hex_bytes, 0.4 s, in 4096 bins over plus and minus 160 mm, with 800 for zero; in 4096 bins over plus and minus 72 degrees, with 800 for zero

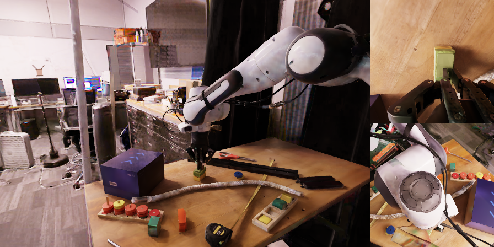R 56 409 824, 1 100 -1, 86 -2 -51, 7. Camera 469, -1 25 97, 100 2 0

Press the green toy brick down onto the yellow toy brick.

8008017C6800800800E77
